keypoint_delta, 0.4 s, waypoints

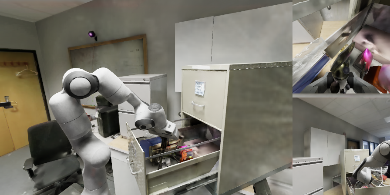R 101 468 810, 23 89 40, 85 1 -52, 24. Camera 783, -1 23 97, 100 5 0

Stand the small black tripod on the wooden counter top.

R500457499506500497494500504
